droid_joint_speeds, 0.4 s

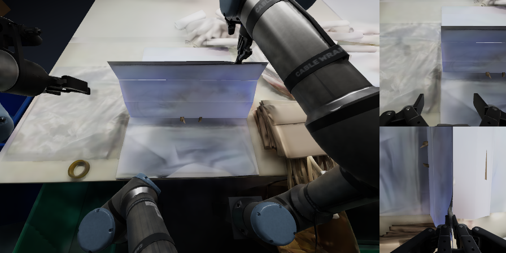R joints -74 -105 -70 -95 90 -73, 612 -245 345, 0 0 -100, 100 -3 0, 8. L joints -45 -53 -110 -86 69 42, 375 331 423, 49 -2 -87, -2 -100 1, 87. Camera 74 -7 751, 47 -2 -88, -3 -100 1

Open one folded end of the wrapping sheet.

[0.02, 0.10, -0.09, -0.03, 0.01, 0.01, 1.00, 0.00, 0.00, 0.00, 0.00, 0.00, 0.00, 0.01]
